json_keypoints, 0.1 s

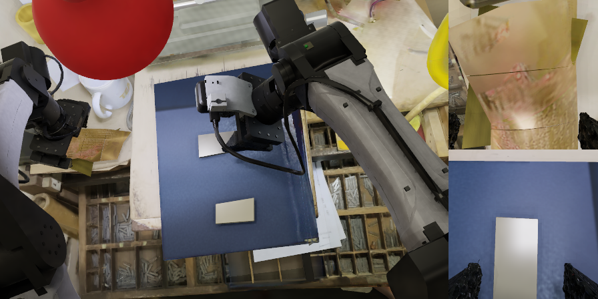R 409 102 151, -10 69 -72, 99 15 0, 60. L 431 436 44, 0 18 -98, 99 -16 -3, 86. Camera 168 10 710, 35 16 -92, 5 -99 -15
{"right": {"points": [421.6, 19.5, 237.7, 369.7, 96.0, 151.4, 448.5, 107.8, 151.2]}, "left": {"points": [431.6, 415.0, 162.2, 483.7, 427.9, 42.4, 378.7, 445.0, 45.9]}}

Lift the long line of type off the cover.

{"right": {"points": [419.6, 19.4, 235.0, 367.7, 95.5, 148.3, 446.4, 107.0, 147.8]}, "left": {"points": [432.8, 418.7, 166.6, 489.4, 433.4, 49.1, 384.5, 450.8, 48.9]}}
